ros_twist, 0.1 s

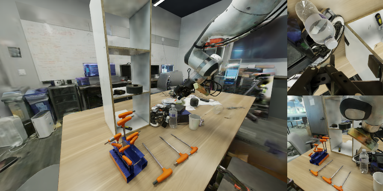R 582 -236 275, 54 29 -79, 15 89 42, 61. Camera 159 370 501, 78 -56 -28, -58 -81 -1

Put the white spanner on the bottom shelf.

twist: {linear: {x: -0.057, y: -0.253, z: -0.082}, angular: {x: 0.18, y: 0.49, z: -0.83}}
gripper: {position: 0.061}
